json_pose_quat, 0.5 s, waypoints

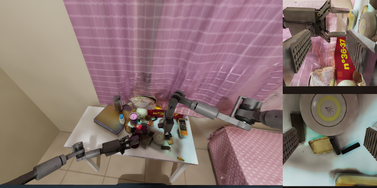R 454 -159 76, 0 0 -100, 100 0 0, 78. L 382 29 134, 32 -95 1, -1 -1 -100, 45. Base. Camera 58 0 825, 73 0 -68, 0 -100 0
{"right": {"position": [0.454, -0.159, 0.076], "rotation": [0.002, -0.709, -0.705, -0.002], "gripper": 0.078}, "left": {"position": [0.382, 0.029, 0.134], "rotation": [0.109, -0.119, 0.694, -0.702], "gripper": 0.045}, "base": [0.000, 0.000, 0.000]}

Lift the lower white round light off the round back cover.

{"right": {"position": [0.454, -0.182, 0.017], "rotation": [0.002, -0.668, -0.744, 0.003], "gripper": 0.081}, "left": {"position": [0.382, 0.028, 0.134], "gripper": 0.046}}
